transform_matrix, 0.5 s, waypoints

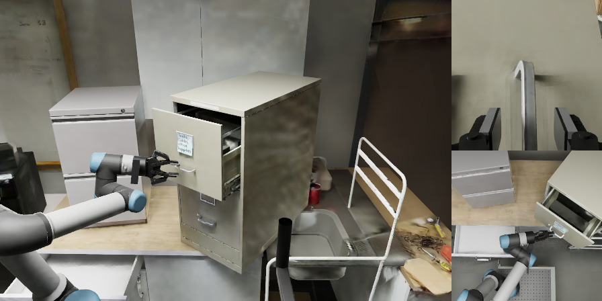R 353 -276 540, 17 -97 -18, -19 15 -97, 34. Camera -794 -475 1121, 92 0 -40, 0 -100 0
matrix: -0.966 -0.193 0.174 0.353 -0.204 0.149 -0.968 -0.276 0.160 -0.970 -0.183 0.540; gripper: 0.034

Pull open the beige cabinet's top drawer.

matrix: -0.967 -0.188 0.174 0.356 -0.203 0.150 -0.968 -0.295 0.156 -0.971 -0.183 0.536; gripper: 0.012
